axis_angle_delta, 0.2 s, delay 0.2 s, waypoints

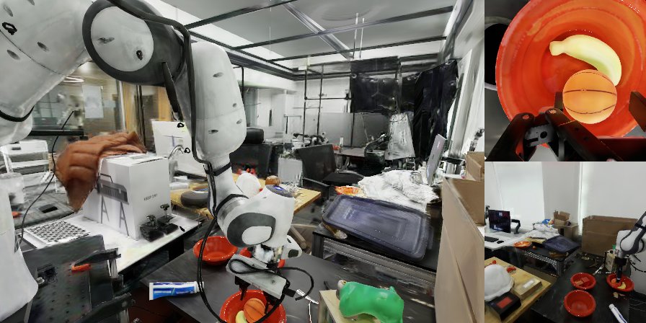R 516 -127 63, -9 15 -98, -45 88 17, 68. Camera 168 -564 577, 56 80 -20, 82 -57 0

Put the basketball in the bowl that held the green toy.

position: 0.5 0.7 -3.8; rotation: 0.24 -0.46 -0.85 1.4; gripper: 6.8
